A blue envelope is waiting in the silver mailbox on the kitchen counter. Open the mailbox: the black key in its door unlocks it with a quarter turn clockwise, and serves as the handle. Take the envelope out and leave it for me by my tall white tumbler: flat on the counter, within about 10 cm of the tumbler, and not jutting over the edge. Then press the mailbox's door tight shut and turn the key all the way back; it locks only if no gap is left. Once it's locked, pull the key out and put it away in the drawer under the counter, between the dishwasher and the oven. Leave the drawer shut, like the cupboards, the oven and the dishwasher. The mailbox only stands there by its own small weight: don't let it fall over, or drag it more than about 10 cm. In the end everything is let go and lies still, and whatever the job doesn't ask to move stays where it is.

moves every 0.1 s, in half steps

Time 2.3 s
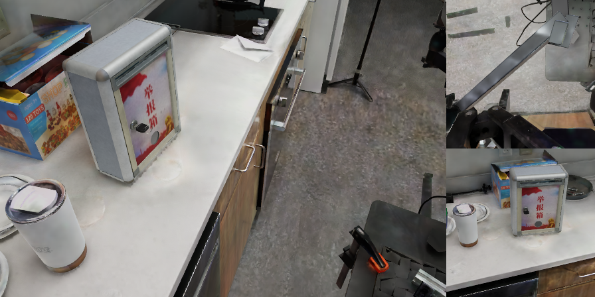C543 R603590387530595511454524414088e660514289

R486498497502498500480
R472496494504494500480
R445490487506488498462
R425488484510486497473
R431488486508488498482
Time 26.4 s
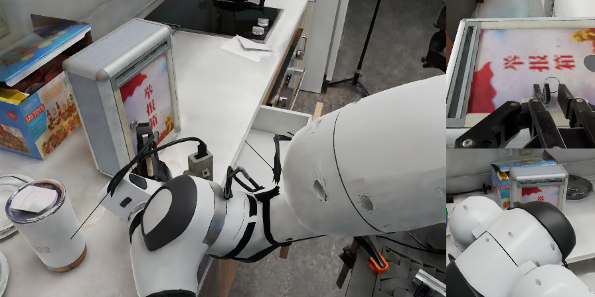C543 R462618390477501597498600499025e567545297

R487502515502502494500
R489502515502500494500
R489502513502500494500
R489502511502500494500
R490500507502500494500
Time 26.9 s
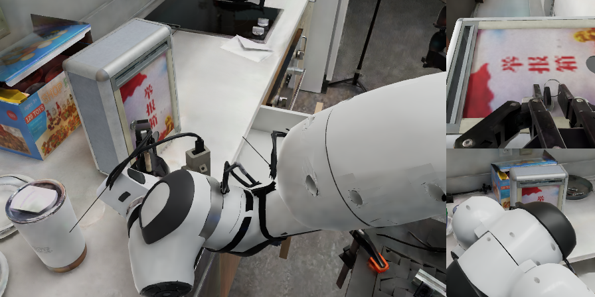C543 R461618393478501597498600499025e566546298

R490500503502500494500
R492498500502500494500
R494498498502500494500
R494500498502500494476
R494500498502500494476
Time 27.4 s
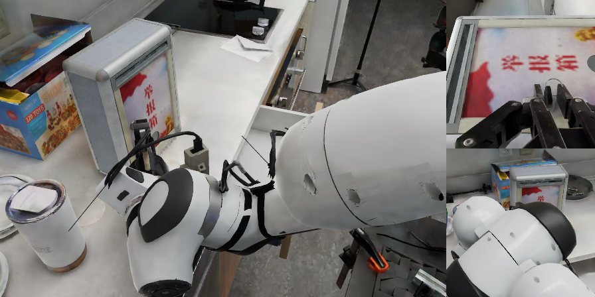C543 R460618393477501597499600499018e566547299

R496500498502500496478
R498500500502500496488
R498500500502502498495
R498500500502502500495
R500502500500502500495
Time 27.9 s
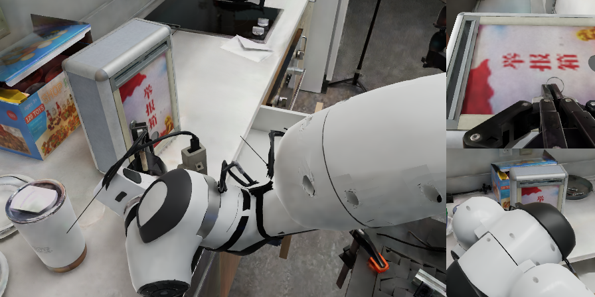C543 R460618393477501597501600500006e566547299

hold
hold
hold
hold
hold
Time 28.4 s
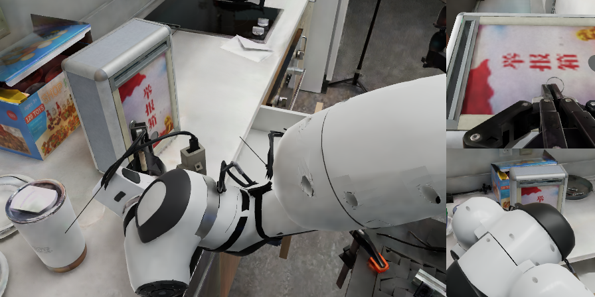C543 R460618393478501597501600499006e566547299

hold
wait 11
R502500500496500502495
R502500500494500504495
R504498500484500509495
R504498500475500513495
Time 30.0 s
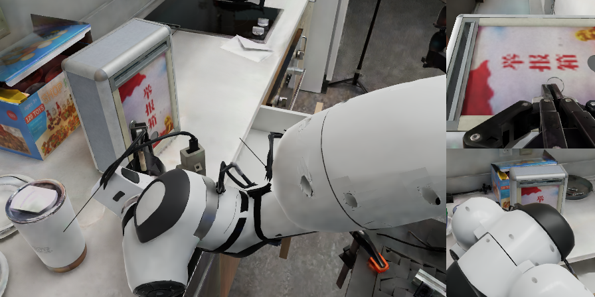C543 R460618393479502598500600498006e566547299

R504496500463498518495
R504496500455496522495
R506494500449496525495
R508492498447496527495
R510492495447498527495
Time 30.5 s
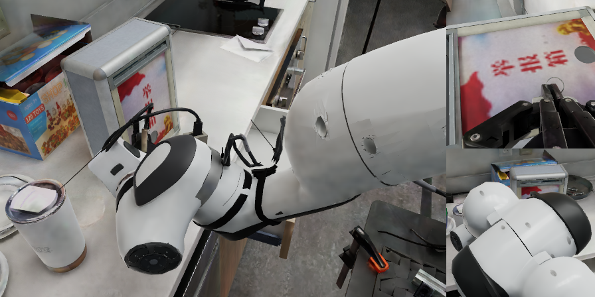C543 R459618394478522595488596475006e569541303

R512492493447498529495
R512492491449498529495
R514490491449498529495
R513490489451498527495
R513490489451498527495
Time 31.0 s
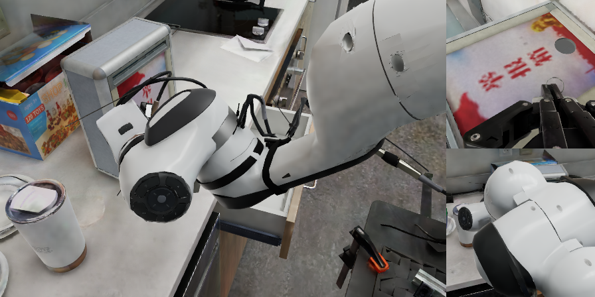C543 R459619394473544585475582449006e574534310

R513490489451498527495
R513490489451498527495
R513490489451498527495
R513490487453498525495
R515490487453498523495
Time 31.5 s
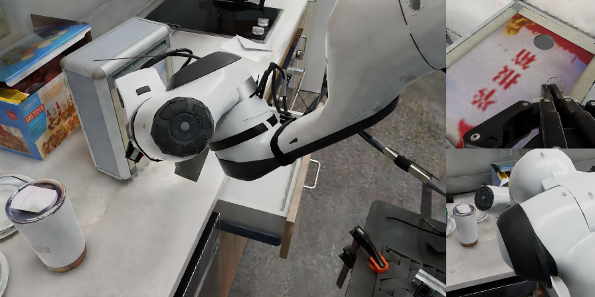C543 R458620394464562570463559429006e579529317

R515490487453498523495
R515490487455496520495
R515490487455496518495
R515490487455496518495
R515490485455498516495
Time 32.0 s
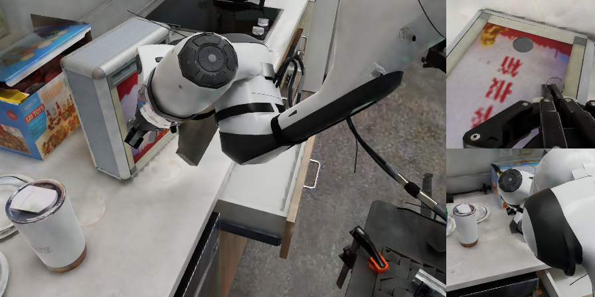C543 R458620393456574550455530416006e584527326

R519490485457496514495
R523490485459494512495
R537492482466486508495
R549492479472478504495
R567492478482468497495
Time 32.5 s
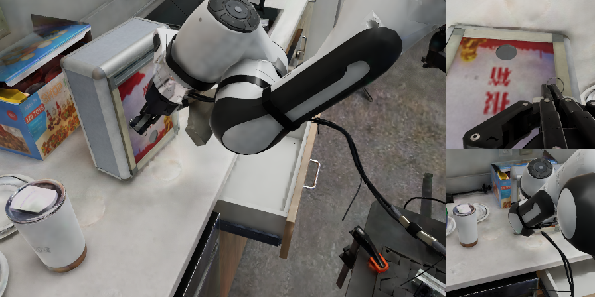C543 R459620392448581527459503409006e591525337

R583494477489460491495
R589494481497454488495
R593494485501450488495
R577494488503462488495
R572494492505464490495
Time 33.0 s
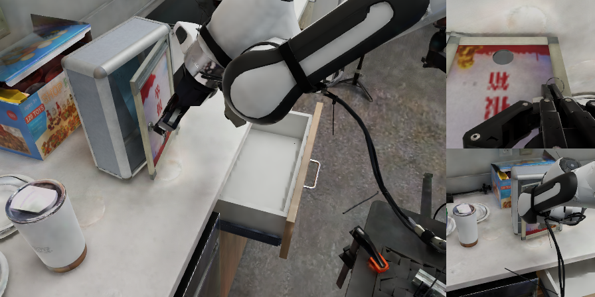C543 R469620391445583508483498402006e602522346

R566494494508466492495
R564494495508466492495
R552494495508474494495
R546494496506478494495
R540494496506480494495
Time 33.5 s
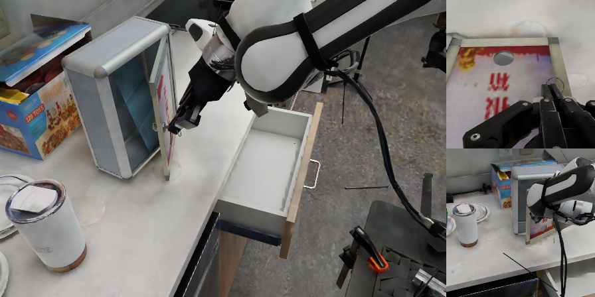C543 R476620391445584500498499400006e608521349

R538494498506480494495
R536494498506480496495
R530494496506484496495
R528494496506484496495
R526494497506482496495
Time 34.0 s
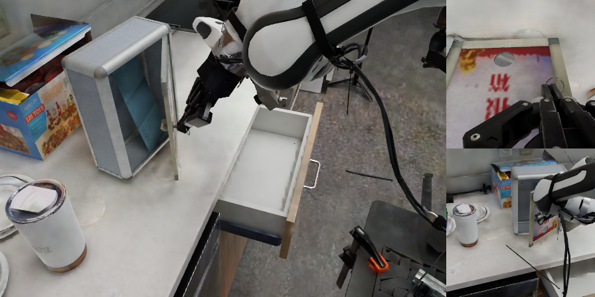C543 R480620392446584496507500400006e612521350

R522494497506486498521
R518494495504490498521
R514494493504492498520
R510492491504494496511
R508492492506494496500
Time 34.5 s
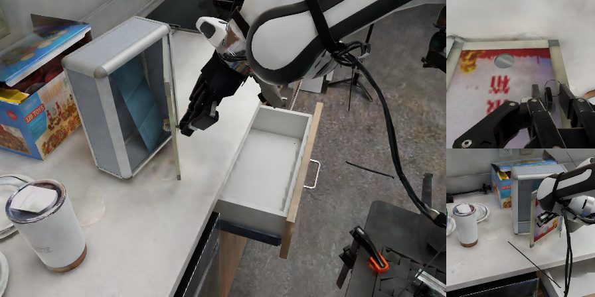C543 R481620392446584494510499401027e613521351

R508490492506494496500
R508490496506496498500
R510490499506498498500
R512492503
R512496503
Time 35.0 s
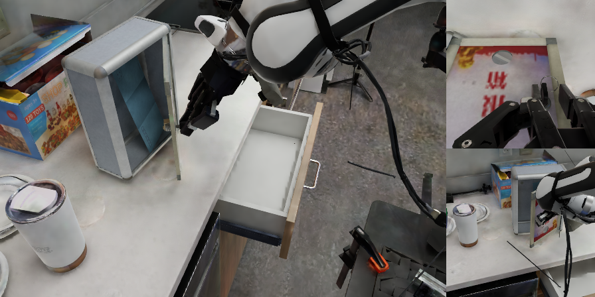C543 R481619391446584494512501401027e613520351

R508500502
R506502500
hold
hold
hold
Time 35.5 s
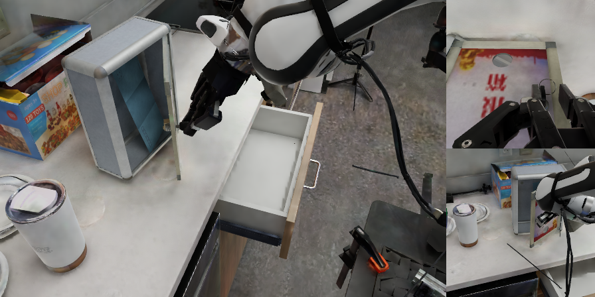C543 R483619391447585495513502401027e614519349

hold
R496500502
R496500500
R496500500
R496500500
R496500500
R496500500
R496500500
R496500500
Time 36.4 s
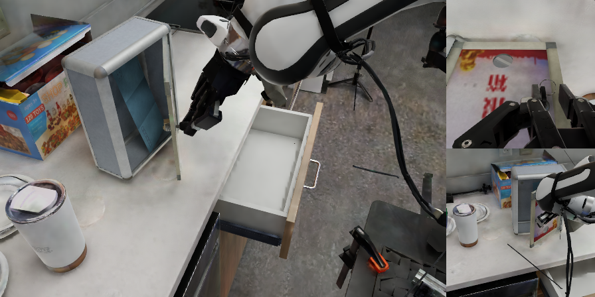C543 R483619391447585495512502401027e614519349

R496500500
R502488502
R510478503
R522448505500502498492
R534422508498506496492
R532390506497514490485
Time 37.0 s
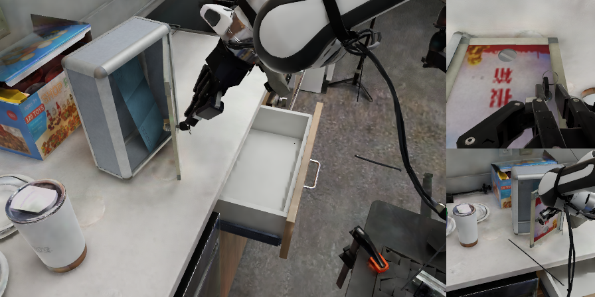C543 R485613393447585496510502401018e616518347

R524366505497522484491
R506346502497532478484
R496334500495536476491
R480346501497536476492
R466364504497532480500
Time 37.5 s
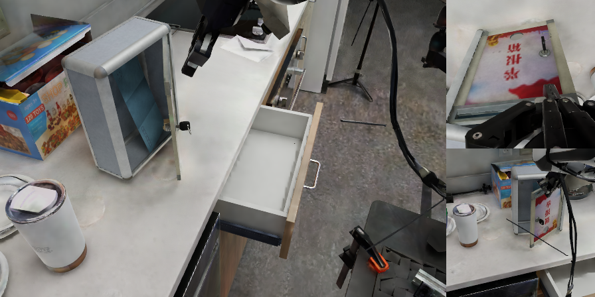C543 R484586394458591506490502400001e615513335

R444410501495522486500
R424450496493514490500
R424484496490506495500
R412508495488502497500
R404520495488498499500
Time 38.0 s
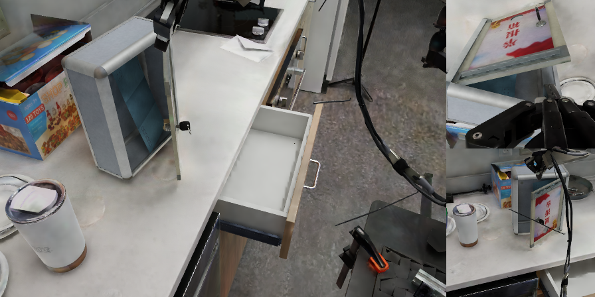C543 R473576392463592511481504402001e609516339

R414520497490498499500
R428538494490498499500
R442554497492498498500
R464576500492498498500
R480590501494498498500
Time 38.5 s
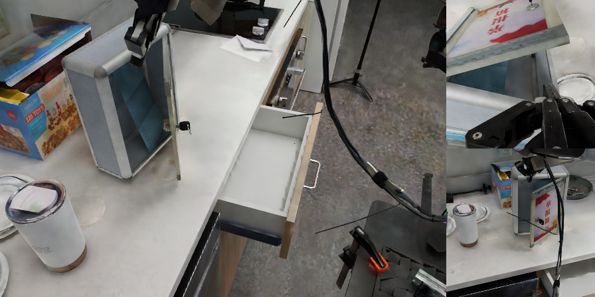C543 R463583390464593508481501402001e601523346

R486572503
R510564505
R532554506498500502500
R563538509500510502500
R589524511502518504500
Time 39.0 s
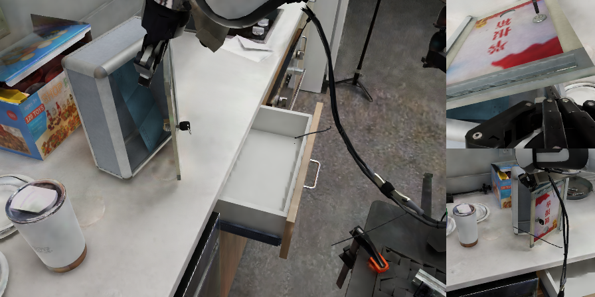C543 R466594393463592509478500402001e603523348

R584508501502518502500
R594502501502528504500
R602502502502538504500
R582504498502532504500
R589506509504536504500
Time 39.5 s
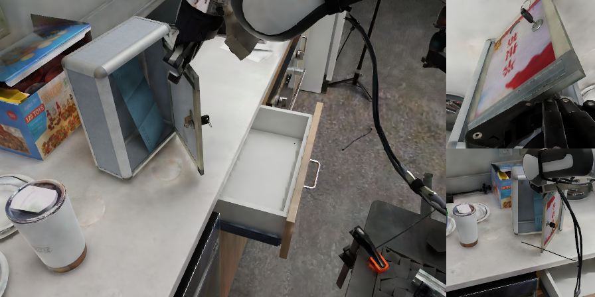C543 R479594396462591517461501408001e611515338

R591504521504542506500
R575504520502534504500
R578504532502538504500
R578502540502542506500
R562502531502532506500
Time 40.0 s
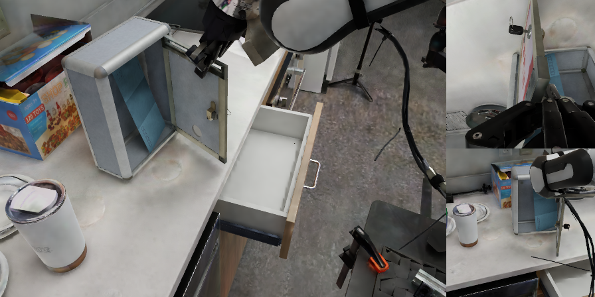C543 R491594402465589528440501420001e615511330

R562504543504536506500
R563504553506540506500
R548504541504532506500
R545504550504532506500
R543502556504536506500
